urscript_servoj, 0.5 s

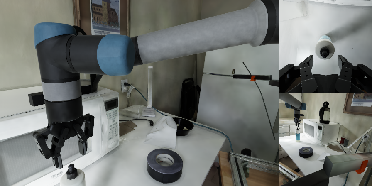R joints -154 -68 81 -103 -90 26, 520 399 245, -1 0 -100, 0 -100 0, 53. Camera 191 550 503, 59 -76 -27, -79 -61 2
servoj([-2.6932, -1.1814, 1.4109, -1.7963, -1.5713, 0.4470])
rq_move(97)

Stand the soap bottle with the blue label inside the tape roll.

servoj([-2.6905, -1.1476, 1.4741, -1.8926, -1.5710, 0.4498])
rq_move(98)
